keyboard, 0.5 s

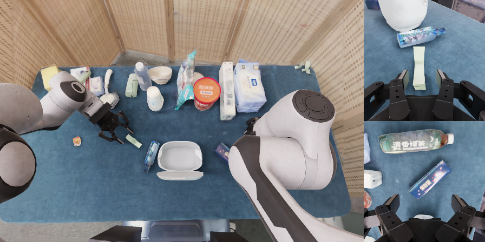R 228 630 141, 0 100 0, 8 0 -100, 85. L -233 802 225, 64 59 -49, -60 -2 -80, 46. Camera 839, 1 94 34, 100 -1 0

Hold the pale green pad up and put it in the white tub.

L> f3 s1 x4
